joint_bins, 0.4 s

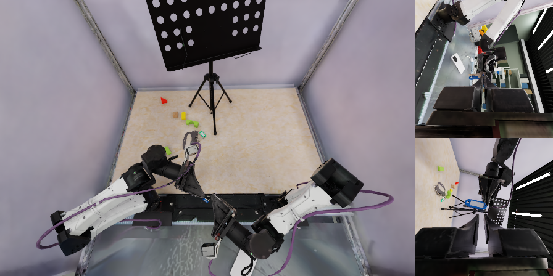R joints 126 80 34 49 74 -109, -19 20 268, 61 79 1, -20 15 97, 14. L joints -50 36 32 -8 58 -66, 1 61 278, -31 -94 -11, -25 -3 97, 2. Camera -111 19 860, 48 3 -87, 0 -100 -4

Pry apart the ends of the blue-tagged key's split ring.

128 132 130 130 128 128 40 102 151 179 55 79 156 0
